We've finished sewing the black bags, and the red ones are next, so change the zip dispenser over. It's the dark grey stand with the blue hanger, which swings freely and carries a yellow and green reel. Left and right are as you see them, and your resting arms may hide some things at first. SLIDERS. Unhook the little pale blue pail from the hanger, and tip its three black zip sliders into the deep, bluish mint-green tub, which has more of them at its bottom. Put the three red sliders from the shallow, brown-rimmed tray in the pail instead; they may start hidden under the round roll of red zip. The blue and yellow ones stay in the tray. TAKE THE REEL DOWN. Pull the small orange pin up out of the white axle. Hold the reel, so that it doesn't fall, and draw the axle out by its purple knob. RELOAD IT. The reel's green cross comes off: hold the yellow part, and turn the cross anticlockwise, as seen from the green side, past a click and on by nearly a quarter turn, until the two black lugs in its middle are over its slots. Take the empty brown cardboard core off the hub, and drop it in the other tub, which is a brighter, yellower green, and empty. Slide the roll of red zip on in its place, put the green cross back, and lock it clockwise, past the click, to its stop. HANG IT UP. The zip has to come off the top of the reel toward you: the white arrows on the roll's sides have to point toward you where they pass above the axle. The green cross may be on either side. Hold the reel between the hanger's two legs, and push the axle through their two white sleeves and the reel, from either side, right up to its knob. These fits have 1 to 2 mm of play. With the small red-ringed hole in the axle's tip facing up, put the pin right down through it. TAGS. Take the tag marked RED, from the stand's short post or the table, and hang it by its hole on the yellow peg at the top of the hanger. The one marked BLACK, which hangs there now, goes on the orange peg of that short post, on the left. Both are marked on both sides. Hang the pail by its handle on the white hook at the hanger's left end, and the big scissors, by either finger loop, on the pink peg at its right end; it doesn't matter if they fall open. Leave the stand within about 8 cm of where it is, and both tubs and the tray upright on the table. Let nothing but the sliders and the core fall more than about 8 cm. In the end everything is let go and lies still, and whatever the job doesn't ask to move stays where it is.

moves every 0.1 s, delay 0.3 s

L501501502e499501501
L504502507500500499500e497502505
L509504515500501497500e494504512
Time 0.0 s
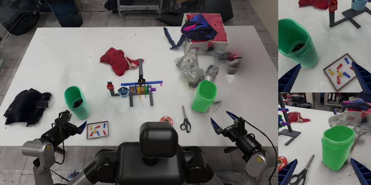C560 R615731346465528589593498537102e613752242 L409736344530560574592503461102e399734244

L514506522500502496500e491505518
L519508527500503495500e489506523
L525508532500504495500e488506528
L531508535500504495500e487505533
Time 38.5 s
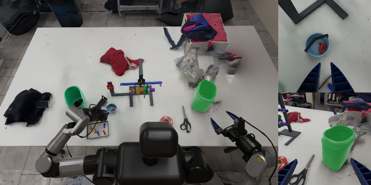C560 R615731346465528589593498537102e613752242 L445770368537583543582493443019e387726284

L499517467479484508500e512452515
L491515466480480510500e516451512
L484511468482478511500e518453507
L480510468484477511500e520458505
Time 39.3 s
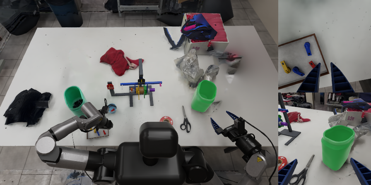C560 R615731346465528589593498537102e613752242 L444781343510599504599490496019e396692294

L496500496499497502500e504495500
hold
hold
hold
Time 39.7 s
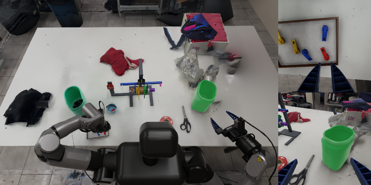C560 R615731346465528589593498537102e613752242 L438782337501600497599500515019e401683294

hold
L501504500
L501508501
L500512500499502500500
L500514499e510491510
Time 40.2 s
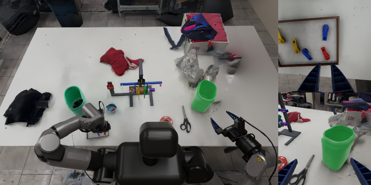C560 R615731346465528589593498537102e613752242 L438782337501600497599499515019e402683294

L500514499500502501500e512489510
L498512498
L499511499499502500500
L500507500499501500480
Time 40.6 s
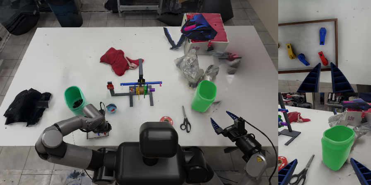C560 R615731346465528589593498537102e613752242 L439786338501600497599499513019e404682297

L499503500500500500480e504496503
L499500501501500500489
L499500501500500500489
L499500501500501501489
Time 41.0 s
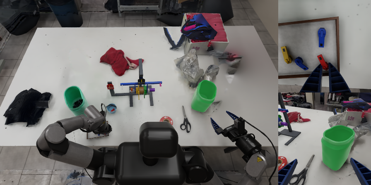C560 R615731346465528589593498537102e613752242 L439790337501600496599500512011e406680300

L499494501
L499487500
L501476500
L501467502
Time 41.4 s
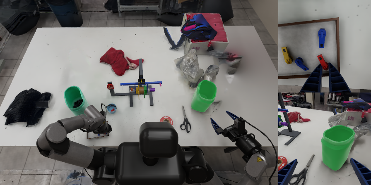C560 R615731346465528589593498537102e613752242 L439789337500600496599500511011e406679299

L501471504
L501479504e504493488
L501490502e505493494
L499496501
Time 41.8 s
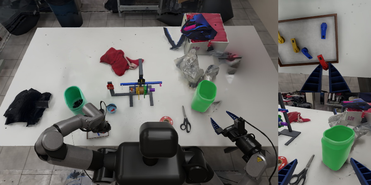C560 R615731346465528589593498537102e613752242 L438780336500600496599501511011e406678294

hold
hold
hold
hold
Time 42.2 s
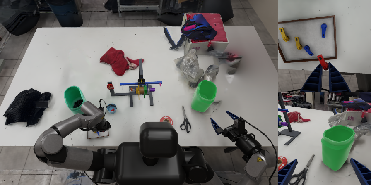C560 R615731346465528589593498537102e613752242 L438776337500600497599500511011e406677292

L501501504501502499490e496504500
L502503513505508497490e487515500
L504505526510515495490e477529501
L507505537515520494490e470543502
L511504546519522494490e469553504
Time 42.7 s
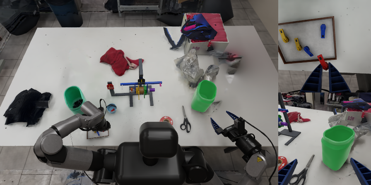C560 R615731346465528589593498537102e613752242 L439776338501600498600499508011e405679292

L514501551521522494490e473559506
L515497551522519495490e480560507
L513496545520514496490e486556506
L512495535516510497490e493545506
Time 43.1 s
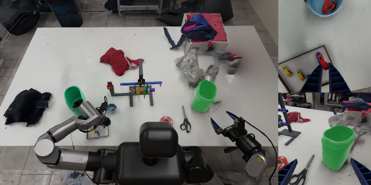C560 R615731346465528589593498537102e613752242 L441778354510598519597495477011e394696292

L508495522510505498490e497528504
L503497509504501499490e499512502
L500499503
L500499502
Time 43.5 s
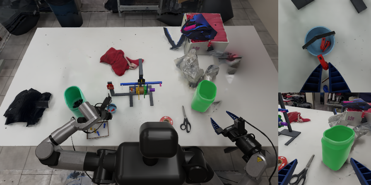C560 R615731346465528589593498537102e613752242 L445777371519589541591499459011e389716294

hold
hold
hold
hold
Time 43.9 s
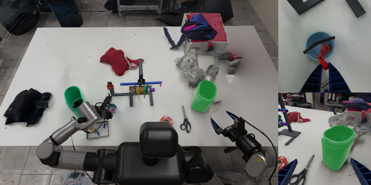C560 R615731346465528589593498537102e613752242 L446776372520588542591500458011e389718295

L501501505
L503502511
L505504513
L506505513e503506513
L506506512e504505512
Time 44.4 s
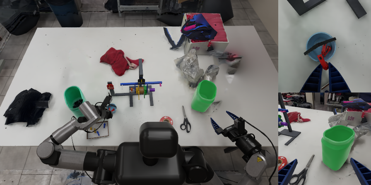C560 R615731346465528589593498537102e613752242 L446777374519588542591500458011e389719296

L503504509
L503505505
L502506504
L502504502500500500514
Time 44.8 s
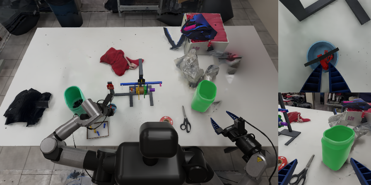C560 R615731346465528589593498537102e613752242 L447779378520588542591500458011e390722301

L501501500500500500509e500495499
L500499500500500500507e500494499
hold
hold
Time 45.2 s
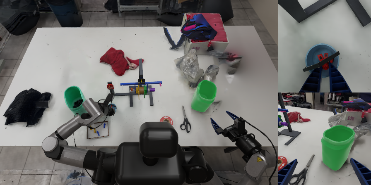C560 R615731346465528589593498537102e613752242 L448781380520588543591500458016e391724303

hold
L499494497
L498489494
L494480488
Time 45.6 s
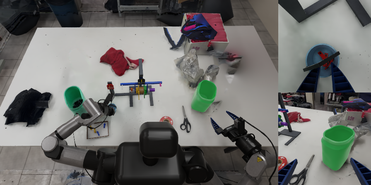C560 R615731346465528589593498537102e613752242 L448781380519588543591500459020e390722303

L491475481
L490479483
L491488486e525417471
L494496491e520446483
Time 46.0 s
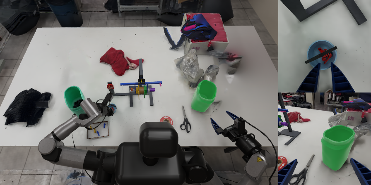C560 R615731346465528589593498537102e613752242 L447774376520588543591499458020e391714298

L491499497
hold
hold
hold
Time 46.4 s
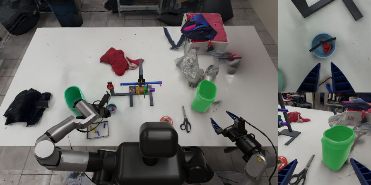C560 R615731346465528589593498537102e613752242 L444769372519588543591500459020e396690289

L503500500501502499500e500500500
L510500502502504497500e498504501
L519500505502507494500e495511504
L528499508504511490500e492519507
L532497511506513487500e490525508
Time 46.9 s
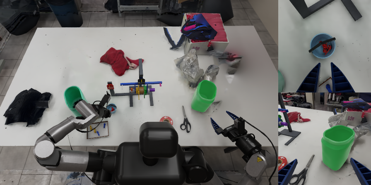C560 R615731346465528589593498537102e613752242 L445770372521588543590499457020e396691289

L536494513508513486500e489530509
L538489516510513484500e490534510
L539484518513514483500e491537510
L534483519514511482500e493539508
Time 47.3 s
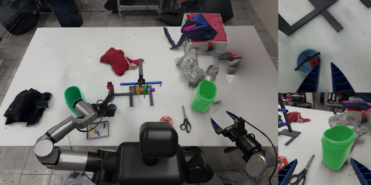C560 R615731346465528589593498537102e613752242 L457769376540580544581491442020e393699292

L531481520515509483500e495540508
L525480521516506484500e497541507
L519479521516504485500e500540506
L513481521515501486500e502538504
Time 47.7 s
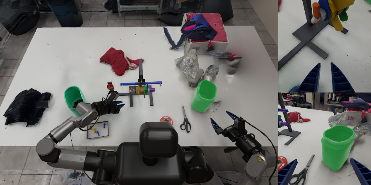C560 R615731346465528589593498537102e613752242 L472762383566558548565489425020e390714296

L508483521514499488500e503534504
L504486518512498490500e504530503
L501490515509498492500e504525502
L499493512506498494500e504518501
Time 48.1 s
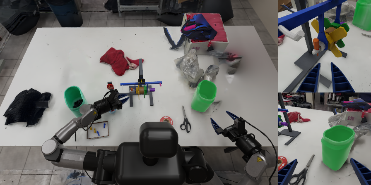C560 R615731346465528589593498537102e613752242 L480753392577531555559496420020e389729298

L498496508504498496500e502510500
L499499503e501504499
L499502501
hold
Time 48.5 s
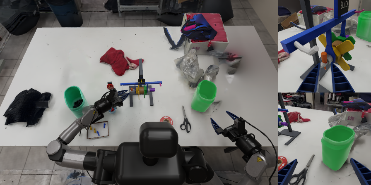C560 R615731346465528589593498537102e613752242 L481749398578516560561501421020e391738299

hold
hold
L503502503499500500505
L507503505500500500505
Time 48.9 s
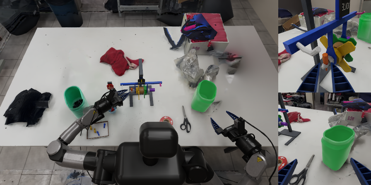C560 R615731346465528589593498537102e613752242 L480748398578515561561501421020e391739299

L510501508
L511502509
L512501509
L511501508
L510501508
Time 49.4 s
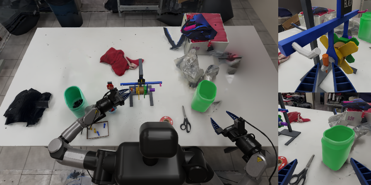C560 R615731346465528589593498537102e613752242 L483750400578515561562501421025e392739302

L506500505500500500475
L503499501500500500475
L500499500501500500487
L500500500501500500487
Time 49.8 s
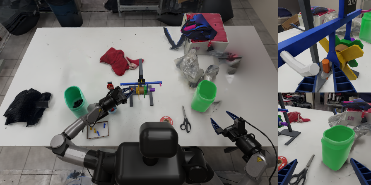C560 R615731346465528589593498537102e613752242 L487751404578515561561500421019e394739307

L501500500500500500487
L501495500
L500490500
L500482500
